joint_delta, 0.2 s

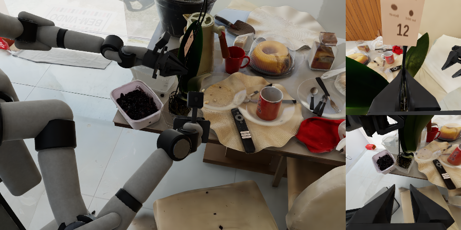R joints 22 53 40 -134 36 49 -62, 427 -276 202, 48 67 -56, 73 -66 -16, 34. L joints -45 20 -58 -90 48 7 -5, 547 -147 260, 51 -83 -22, -85 -52 0, 7. Camera -87 -751 990, 47 49 -73, 72 -69 0

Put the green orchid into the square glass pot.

R500500500500500500500501 L511492498513487488494497
